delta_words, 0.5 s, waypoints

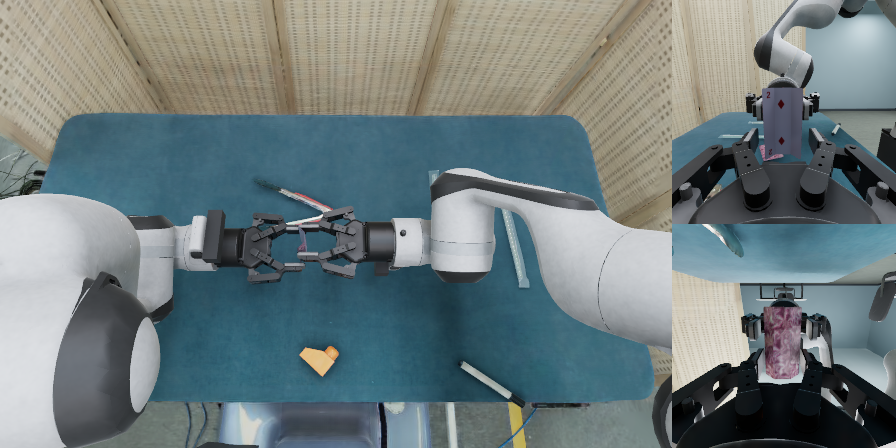R -41 672 235, -100 0 0, 0 0 -100, 44. L -59 705 233, 100 0 0, 0 0 -100, 61. Camera 856, 2 93 37, 100 -2 0

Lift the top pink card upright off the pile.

R right 0 open 29 L right 0 tipaway 0 close 12
